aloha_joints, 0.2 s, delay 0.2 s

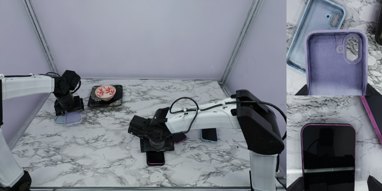R joints 67 114 81 -52 20 65, 203 -68 34, 36 -7 -93, 1 -100 8, 85. L joints -14 100 69 -43 -11 -32, 370 339 69, 32 13 -94, 33 -95 -2, 74. Camera -180 -1 645, 76 -1 -65, 0 -100 1
[-0.248, 1.750, 1.211, -0.758, -0.196, -0.551, 0.79, 1.175, 1.998, 1.406, -0.907, 0.353, 1.130, 0.90]

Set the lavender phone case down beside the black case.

[-0.248, 1.750, 1.211, -0.758, -0.196, -0.551, 0.68, 1.180, 1.953, 1.473, -1.001, 0.343, 1.137, 0.91]
